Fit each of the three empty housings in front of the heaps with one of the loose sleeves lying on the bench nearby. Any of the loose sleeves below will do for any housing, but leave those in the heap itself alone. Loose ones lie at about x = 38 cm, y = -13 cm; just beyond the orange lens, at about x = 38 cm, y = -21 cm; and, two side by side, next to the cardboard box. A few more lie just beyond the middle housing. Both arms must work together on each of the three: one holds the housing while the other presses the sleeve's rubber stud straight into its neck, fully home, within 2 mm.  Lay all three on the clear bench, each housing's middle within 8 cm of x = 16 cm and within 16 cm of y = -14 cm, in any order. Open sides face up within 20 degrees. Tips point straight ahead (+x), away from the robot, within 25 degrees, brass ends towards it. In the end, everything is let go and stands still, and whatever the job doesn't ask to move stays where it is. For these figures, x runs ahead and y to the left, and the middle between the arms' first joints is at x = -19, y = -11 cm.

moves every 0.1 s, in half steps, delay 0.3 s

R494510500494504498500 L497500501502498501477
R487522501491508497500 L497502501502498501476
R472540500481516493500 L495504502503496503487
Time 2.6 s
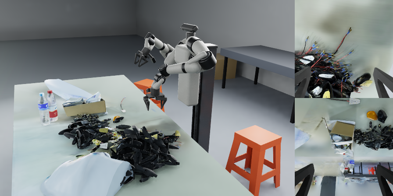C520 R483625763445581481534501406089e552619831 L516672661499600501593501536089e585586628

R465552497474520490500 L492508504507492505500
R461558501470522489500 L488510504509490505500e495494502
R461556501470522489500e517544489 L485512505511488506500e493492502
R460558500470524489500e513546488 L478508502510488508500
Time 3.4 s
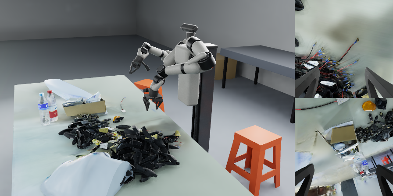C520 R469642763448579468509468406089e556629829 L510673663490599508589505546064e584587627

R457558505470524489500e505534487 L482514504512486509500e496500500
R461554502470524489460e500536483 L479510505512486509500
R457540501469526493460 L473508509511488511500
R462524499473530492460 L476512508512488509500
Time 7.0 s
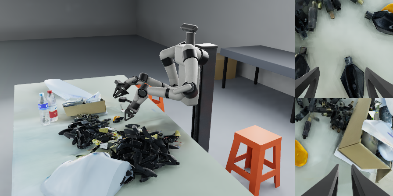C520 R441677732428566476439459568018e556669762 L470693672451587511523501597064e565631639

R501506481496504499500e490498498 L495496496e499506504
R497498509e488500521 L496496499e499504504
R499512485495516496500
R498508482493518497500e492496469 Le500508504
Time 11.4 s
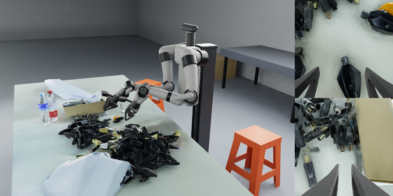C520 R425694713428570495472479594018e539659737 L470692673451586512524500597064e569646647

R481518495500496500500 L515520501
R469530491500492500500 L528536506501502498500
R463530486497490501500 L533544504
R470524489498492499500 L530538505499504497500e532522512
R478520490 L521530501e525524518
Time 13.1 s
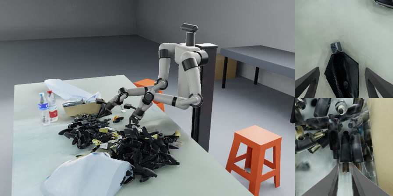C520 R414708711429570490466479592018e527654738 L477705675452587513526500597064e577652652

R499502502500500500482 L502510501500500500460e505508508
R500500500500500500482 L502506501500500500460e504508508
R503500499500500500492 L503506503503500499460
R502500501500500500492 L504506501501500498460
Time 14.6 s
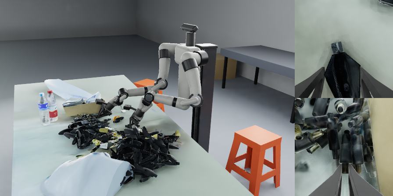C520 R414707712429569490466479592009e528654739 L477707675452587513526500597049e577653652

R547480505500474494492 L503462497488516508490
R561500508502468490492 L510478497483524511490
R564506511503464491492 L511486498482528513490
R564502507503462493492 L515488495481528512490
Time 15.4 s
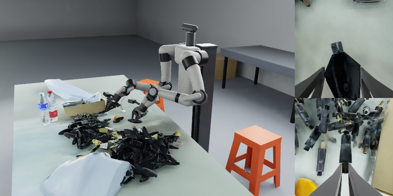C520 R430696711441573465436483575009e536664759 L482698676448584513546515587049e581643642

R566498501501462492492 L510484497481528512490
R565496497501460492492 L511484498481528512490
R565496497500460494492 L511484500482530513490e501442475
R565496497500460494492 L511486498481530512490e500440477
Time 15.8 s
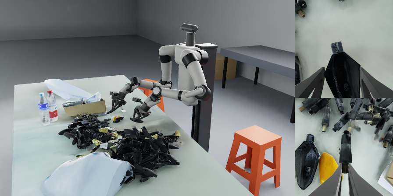C520 R443695711456575451418488555009e538665775 L485696676444582513561530574049e583634636

R567498497499460491492 L507484492480528514490
R565496498501460492492 L509488488480526514490
R564494500501460492492 L514492492479526511490
R563492502500462494492 L516494497479528509490
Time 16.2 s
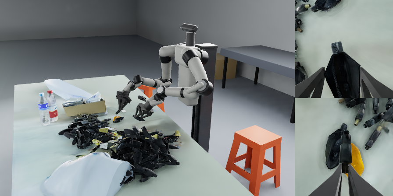C520 R456694710475577441405492530009e539662787 L488694679440578517572543555049e584625631

R561492502498462493492 L512488496481528510490e500454489
R559494501498464493492 L509488493483526511490e497456490
R549496501500470494492e487476534 L506490489483522511490
R540496502501476496492e486478527 L500490489486516510490
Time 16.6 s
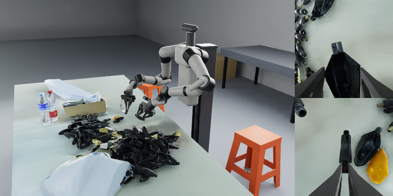C520 R469693709497577437400498503009e538658796 L491693680437576519576554534049e586618629

R522498504503486499492 L500492494492508505490
R519494494501486498492 L504496495492510504490
R523494489500482496492 L504496495492512505490
R521496491500482496492 L505496493492512505490
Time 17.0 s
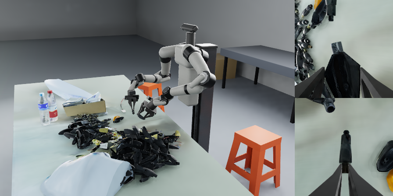C520 R478693710511577438401502485009e537655802 L492691680436574521577561519049e586613628

R514500497501486498492 L505498493492508504490
R515502495499488497492 L502496494492506504490e492480499
R511502498501490496492 L500496496495506502490e492482499
R508504496501492496492e482486504 L494492493496506505490
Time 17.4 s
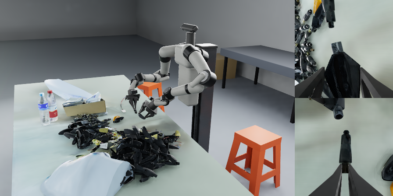C520 R481691708518577438403503475009e535654802 L494691680435573523576564511049e587611628

R507500492501490498492e478486502 L493490497496506505490
R503502493501490498492 L498494495494506504490
R502502494501492498492 L496494494494504504490
R503502499 L500498496
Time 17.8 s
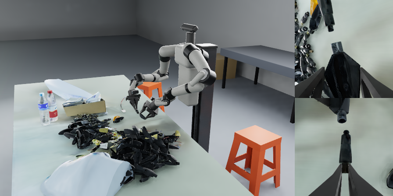C520 R483691706524576440405505468009e533652802 L495691680436573523576565506049e586609628

R504500500 L498498493
R504500500 L498498495
R504500500 L496498492
R504500500 L498498495
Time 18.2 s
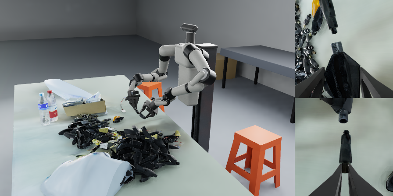C520 R483692706526576441406505465009e531651802 L495691680435572524575566503049e586608628

L500500496
hold
hold
hold
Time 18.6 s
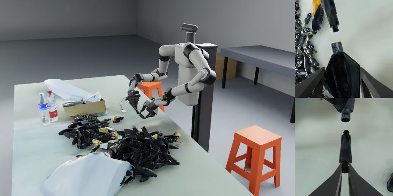C520 R483692706527576441407505465009e531651802 L494690680435572523575567503049e586608628

R501500496
R503498491496500499492
R502496490
R501496492496500499492
R501498492496500499492
R503498491
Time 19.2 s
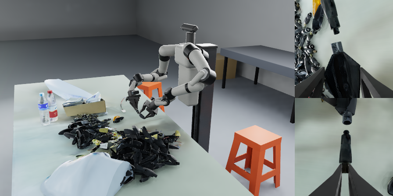C520 R484691705528575441407506464009e531651802 L494690679435572523574567503049e586608628

R500498496e495494502
Re494494504
hold
hold
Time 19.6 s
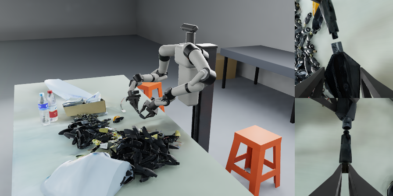C520 R485691703529574439407506463009e531652801 L494690679435572523574567503049e586608628

hold
R500502496496500500492
R500506494494498500492
R502504490
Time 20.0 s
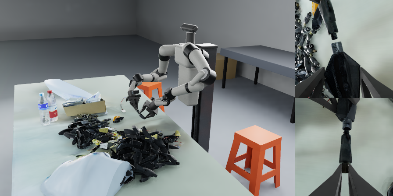C520 R485691703529574439407506463009e530651801 L495691679435572523574567502049e586608628

R501500485
R501502485 L499498504
R506502485 L498498506
R505500487 L497498509
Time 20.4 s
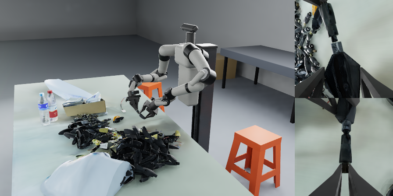C520 R485691702530572438408505462009e530652801 L495691679435572523574567502049e586608628

R507500488 L496498511
R507500488 L496498516
R507500488e491496497 L496498516
R508500490e492494499 L496498516
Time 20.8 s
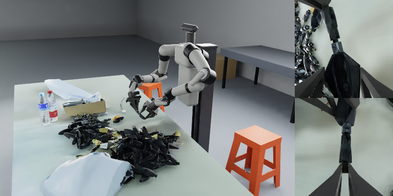C520 R485691699529573438407505462009e530652799 L494691679435573521575567503049e586608628

R507496494 L497498514e491496501
R508496495 L497496514e491496501
R507496494 L496494516
R505496498 L498494510
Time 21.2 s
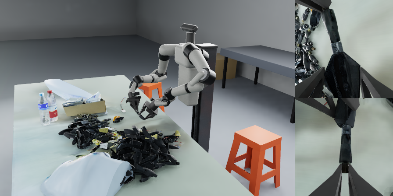C520 R485692699528573438407505463009e529652799 L494692678435573520575566502049e586608628

R506496502 L502496507
R503496503 L501496503
R500496506 L503496499
R497494509 L504496495
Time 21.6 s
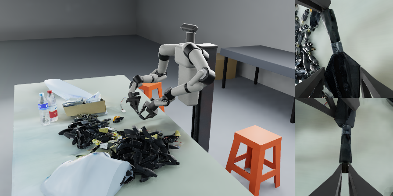C520 R485692699529573438407505463009e529651799 L494692678435573520575566502049e585608628

R495494509 L505498493
R496496505 L503500493
R497498503 L503500493
R497498503 L503500493
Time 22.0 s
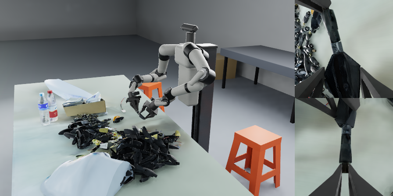C520 R485692700529572438407505463009e529651800 L494691679435572522575567502049e585607628

R497498503 L503500493
R497498503 L503500493
R497498503 L503500493
R497498503 L503502493
R496498500 L500502494
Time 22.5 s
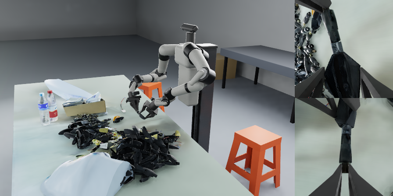C520 R485691700530572437408505462009e529651800 L494691679435572523574567502049e585607628

L500504494
L502502494
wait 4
R500502500 L500502500500500500523
R501502498 L499502502500500500523
L501498503501500498520
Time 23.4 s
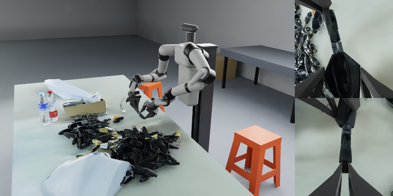C520 R485691700530572437408505462009e529651800 L494690679435572523574567502049e585607628

L503494503502502501505
L513486494
L520478492
R504502506500506496492 L529464481502500501500
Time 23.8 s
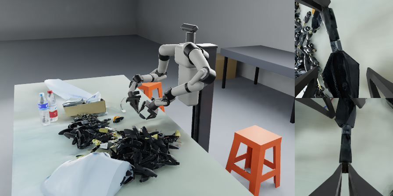C520 R485691700530572437408505462009e529651800 L495691678435572522575567502069e586606628

R504504512498510493492 L536456471502498501500
R507504526496522488492 L517466470506488500460
R512506536496530483492e544506531 L494480481511480498460
R516512544494532481492e551506534 L468492501517476496466e475510499
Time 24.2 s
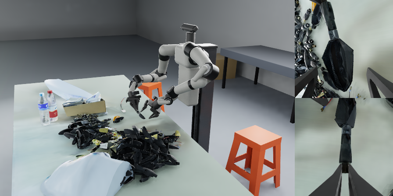C520 R485691700529572436407506464009e530651801 L500686674435573522575566503069e590600627

R517514545495532479492 L452500508518470496486e461526501
R517514545495534479492 L442502513518470498500
R521512542494532481492 L443504509516470497500
R520512539492532480492 L449510511518470496500
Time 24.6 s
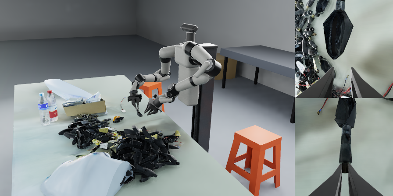C520 R485692708522566428402515484009e539653805 L500683671435574519576562521022e591596627

R520512537493534478492 L453512512519468494500
R516510536493534478492e569512498 L451512512519468494500
R516510536492534480492e566510495 L448510513521468495500
R514510537494534483492 L451512512521468495500
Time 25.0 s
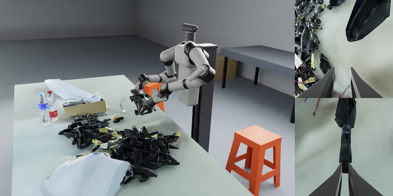C520 R488694718512562422404527506009e552657808 L490685671434574512570555545022e583605627

R515512533492534480492 L453512512519468494500
R515512533491534479492 L450512513519468494500
R510510536492534480492 L448510513519468494500
R512512536494534481492 L450510513519468494500e473588543
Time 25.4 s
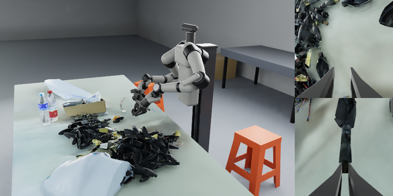C520 R489697726501558418412540527009e565659806 L480687670436576506559545567022e577616630

R512512536494534481492 L452510514521468495500e476594553
R516512536494532481492 L454516519521468495500
R515510535492532480492 L456518520522468493500
R512514532494530483492 L453512519521468495500
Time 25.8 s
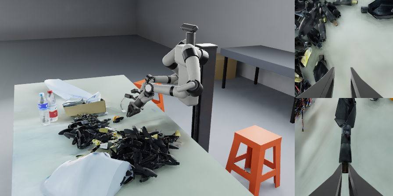C520 R491699734487554417428552545009e575659804 L470688670438579500542533584022e570629636

R508516529493530485492 L448506513521468495500e462574586
R506520517494524487492 L452508514521468495500e460570596
R504524508497516490492 L460514521521472495500
R504520501498510493492e504498501 L473514522515482495500
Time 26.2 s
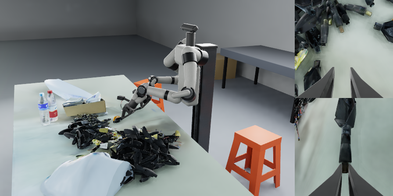C520 R492701741476553419446562557009e584659800 L462691670443582496523520595022e563642647

R505514498498506495492e501496509 L474504512511484498500e473524560
R503508497 L475500504510482497500e475522561
R501506496 L477504515511486498500
R501506496 L484506515509490499500
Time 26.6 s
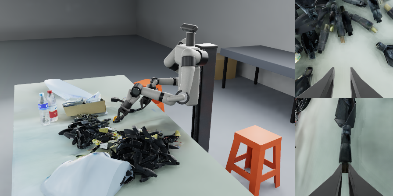C520 R492705743469553421456565561009e587660796 L455693671447584495506510599022e557651661

R501506498499502497492 L485504505505490498500
R501504498 L490502498503492499500e488510538
R503502497498502499514 L489500502504492500500e488512543
R504502495498500499510e497494514 L489502511509492499500
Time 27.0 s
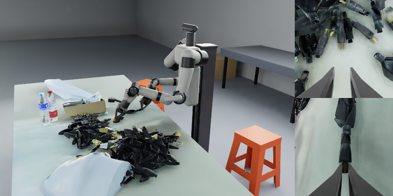C520 R493706743469553421457566561009e587660797 L451693672448586496498504600022e553653669

R501502496498500499508e496494516 L486498510506492500500
R503504499 L488500504504494500500
L494500500e493504525
L496498500e497504520
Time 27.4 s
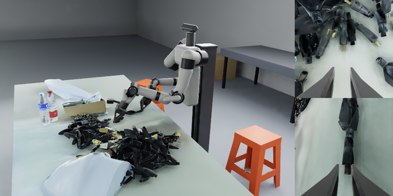C520 R493706743469553421457567561018e587660797 L450694672450586495492501600022e551654675

L497498507
L497498507
L498496506
hold
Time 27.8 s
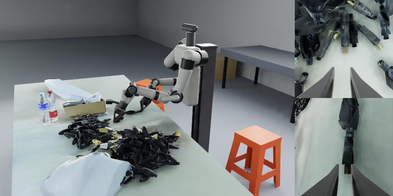C520 R493706743469553421457567561018e587659798 L449695671451587494490501600022e549654678

hold
hold
hold
hold
